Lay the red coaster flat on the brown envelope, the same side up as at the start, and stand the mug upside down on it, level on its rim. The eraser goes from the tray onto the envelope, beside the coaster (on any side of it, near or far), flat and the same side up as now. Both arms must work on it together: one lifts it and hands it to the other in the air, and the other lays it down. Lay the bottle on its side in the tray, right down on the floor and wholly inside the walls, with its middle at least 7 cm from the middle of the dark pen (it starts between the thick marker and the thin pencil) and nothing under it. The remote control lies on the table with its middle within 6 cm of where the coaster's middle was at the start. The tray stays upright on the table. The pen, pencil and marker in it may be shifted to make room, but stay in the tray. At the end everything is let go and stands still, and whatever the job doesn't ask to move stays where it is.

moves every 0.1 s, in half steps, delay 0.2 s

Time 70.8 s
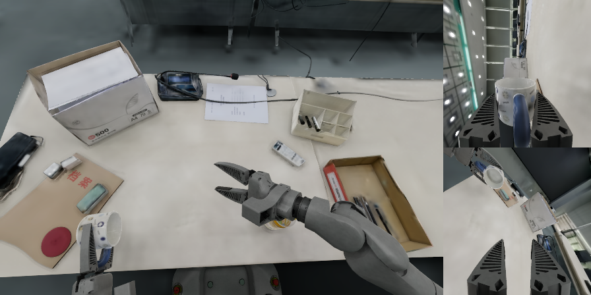C565 R503646291426551544495431573074e619608186 L417657254476506597497600493105e436598106

L457490487492494539490
L454494488490494538490
L456492489490494538490
L455492491489496540490
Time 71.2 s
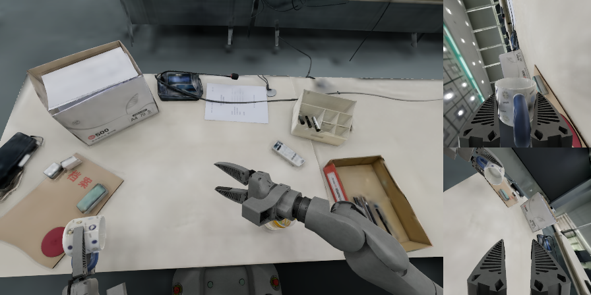C565 R503646291426551544495431573074e619608186 L409656252471505595475596487105e435597105

L456494494489496540490
L455494495488494539490
L455492495488494539490
L455494495490496538490
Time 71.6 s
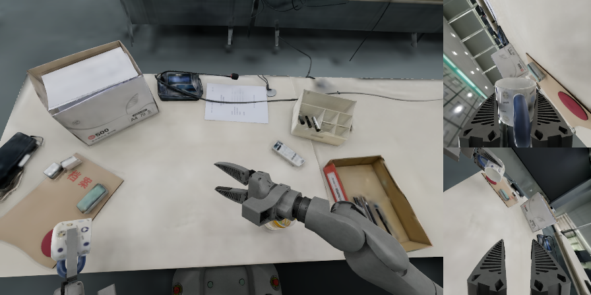C565 R503646291426551544495431573074e619608186 L400655250465505594448582477105e433597107

L455496495488496537490
L453496499488494539490
L453492499488494539490
L453494499488494539490
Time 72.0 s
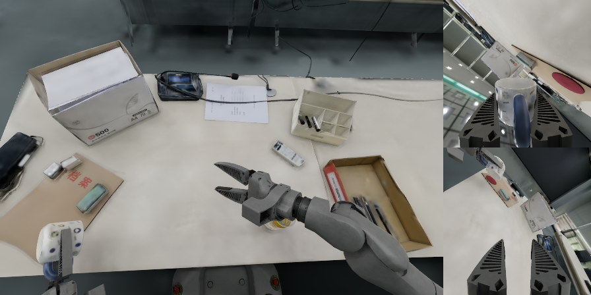C565 R503646291426551544495431573074e619608186 L391655248461503592429563468105e431598109

L453496499488494539490
L452496501488494539490
L452496501488494537490
L452500501490494538490
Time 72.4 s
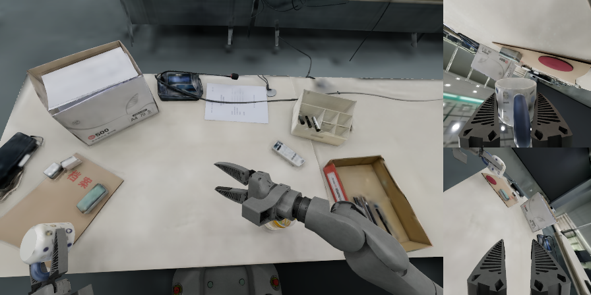C565 R503646291426551544495431573074e619608186 L383656247457502590417539460105e429600113

L452502501490492538490
L467498502495494522490
L474500502496496519490
L477502501496498520490
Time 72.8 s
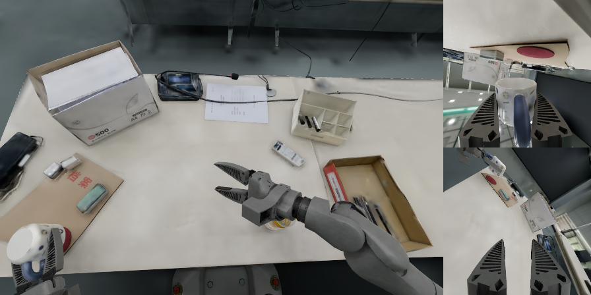C565 R503646291426551544495431573074e619608186 L375657247453498588413517454105e428602118

L473504499496496519490
L483498502498496512490
L487502502500498509490
L490504501501498507490
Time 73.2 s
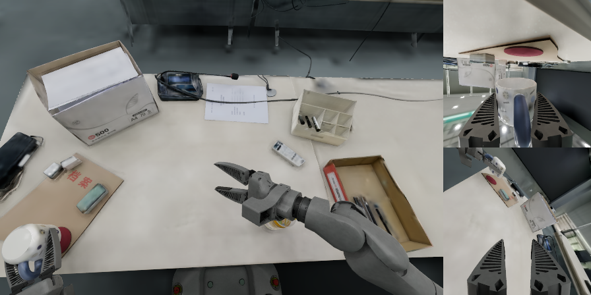C565 R503646291426551544495431573074e619608186 L372659247452496588412506453105e428604121

L494506503499498506490
L498504503499500506490
L495506502
L496506503499500506490
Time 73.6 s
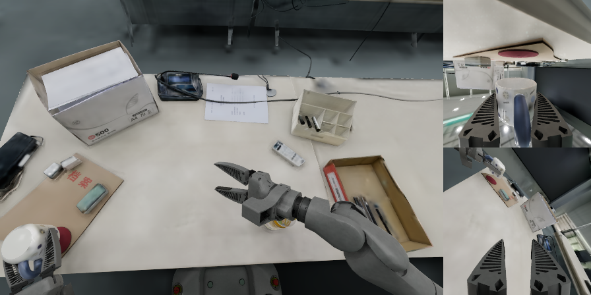C565 R503646291426551544495431573074e619608186 L370660247451495587413502451105e429606124

L498502503
L499496502
L499494502
L501496503
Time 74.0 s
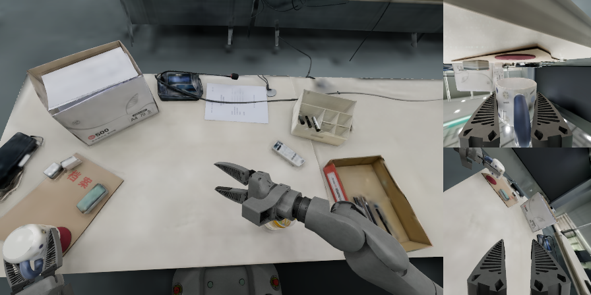C565 R503646291426551544495431573074e619608186 L369662247451494587413499451105e429607126

L501496503
L501494503
hold
hold
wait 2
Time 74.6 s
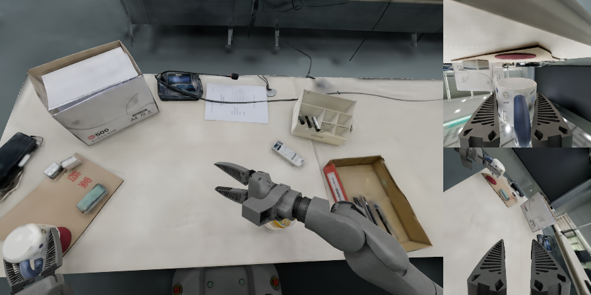C565 R503646291426551544495431573074e619608186 L369662247451494587413499451105e429607127

L499520502
L499536502
L499534502
L496526503
L498526503
L498524503
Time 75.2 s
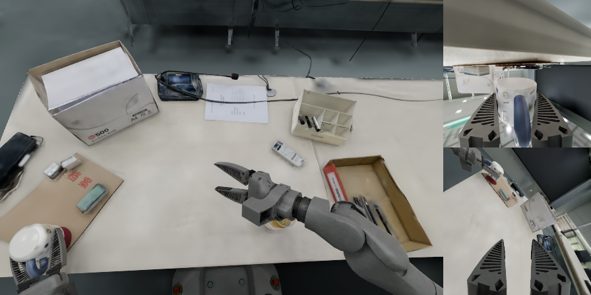C565 R503646291426551544495431573074e619608186 L369667247452494588412498452105e431611132

L497518501
L499516502
L499510502
L499510502
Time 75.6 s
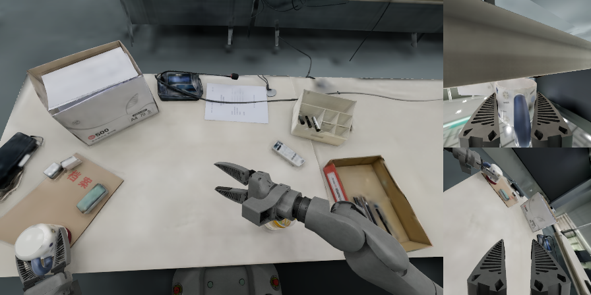C565 R503646291426551544495431573074e619608186 L369671248452494587412498452105e432613137

L498512499
L498514499
L499512502
L499508502
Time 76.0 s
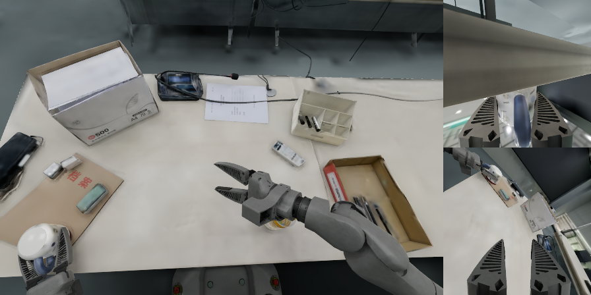C565 R503646291426551544495431573074e619608186 L369673248452494587412498452105e433614141

L497504501501498498516e512508507
L497502498501498498516e511506501
L506508501501500498514
L507510504
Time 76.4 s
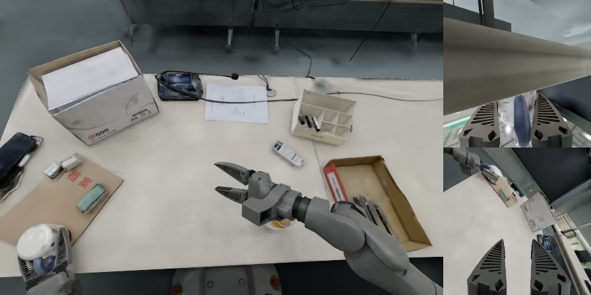C565 R503646291426551544495431573074e619608186 L368673247451493587413499451111e434615143

L500506500
hold
L501504498
L501506498
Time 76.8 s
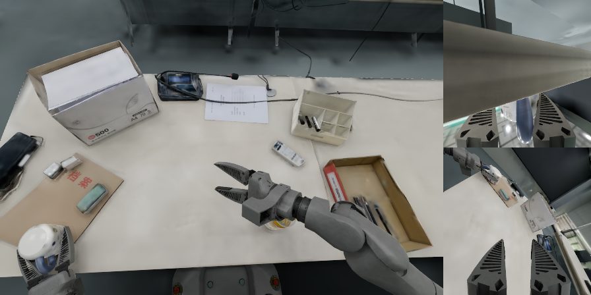C565 R503646291426551544495431573074e619608186 L369674248451493587413499451118e434615144

L501504498
L498502499
hold
hold
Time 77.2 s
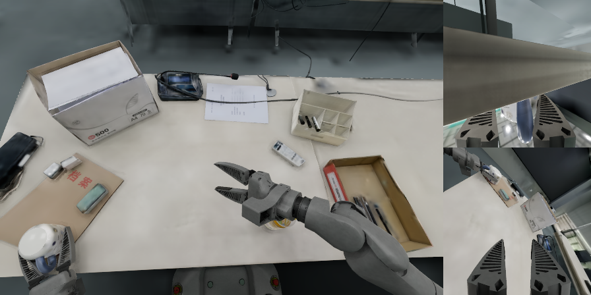C565 R503646291426551544495431573074e619608186 L369674248451493587413499451118e435615144

hold
hold
R512494479495508504500 L503494490
R523490455492514507500 L508494482
R531496437488518509500 L513498480
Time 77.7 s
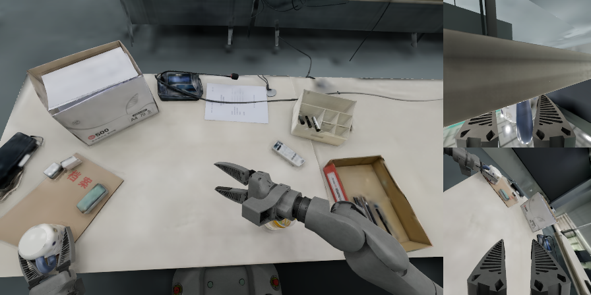C565 R504646291427551545496432573074e620608185 L369674248451493587413500451118e435615144

R534498430486520508500 L515502485
R535500425484522507500 L515502485
R536506424483520509508 L513502484
R537510425483520511508 L513504484
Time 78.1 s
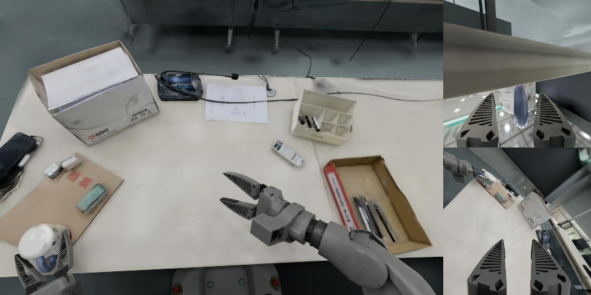C565 R510641279430550551512438577074e626606172 L370672244450492586413500450118e435615139

R538512423483520509505 L514504487
R523514446490512506500 L511504492e511500476
R523518446489514508506e501490428 L511500492e512498470
R534510443487518511506e499484408 L515498490
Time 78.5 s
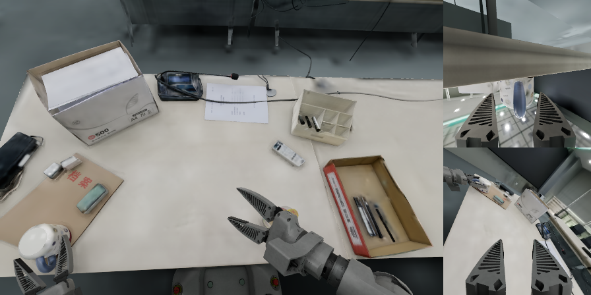C565 R517642267433550555525446580081e630603156 L371671241451492587413499450118e436614134

R536518426483520514500 L513496484
R539524426483522514507 L511492484
R537522425485522515506 L511490485
R536520426485520515500 L511490485
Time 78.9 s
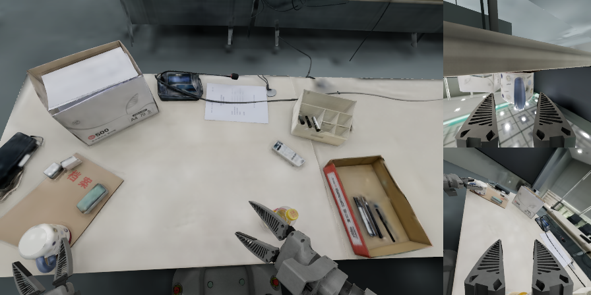C565 R524642259437549560538453580088e630600142 L373670239451492587413500450119e437613130

R542522432484522516506 L511488485
R548522438484524516506 L511486484
R545520447486520513500 L511488485
R552520460485522515500 L510488487
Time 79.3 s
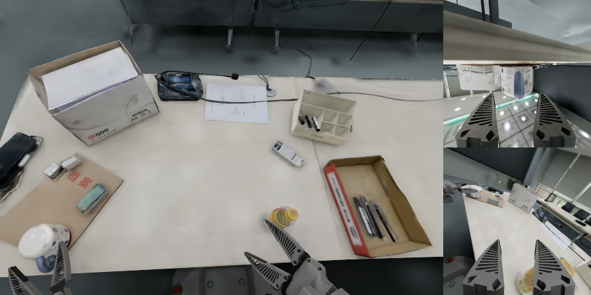C565 R534646246442549565556466576096e627590119 L374666236451492587413500450119e438611123

R562520471486524517500 L510486490
R557522477488522514500 L509490491
R560522490489520512500 L507490492
R571520505490522513500 L506488494
